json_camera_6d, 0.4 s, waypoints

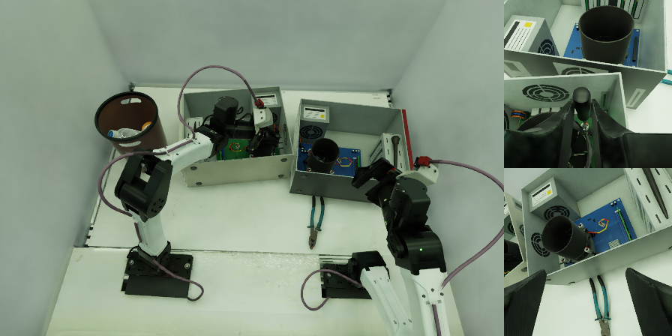R 323 27 795, 16 -61 78, 84 50 22, 88. L 74 -95 954, 97 3 26, 9 90 -42, 17. Camera 990, 0 -48 -88
{"right": {"position": [0.323, 0.027, 0.795], "rotation": [0.523, -0.615, -0.591, 0.837, 0.501, 0.220], "gripper": 0.088}, "left": {"position": [0.074, -0.095, 0.954], "rotation": [0.244, -0.433, -0.868, 0.091, 0.901, -0.424], "gripper": 0.017}}

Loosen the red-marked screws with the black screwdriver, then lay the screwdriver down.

{"right": {"position": [0.323, 0.027, 0.795], "rotation": [0.523, -0.614, -0.591, 0.837, 0.500, 0.221], "gripper": 0.088}, "left": {"position": [0.077, -0.090, 0.960], "rotation": [0.272, -0.465, -0.843, 0.226, 0.882, -0.414], "gripper": 0.000}}
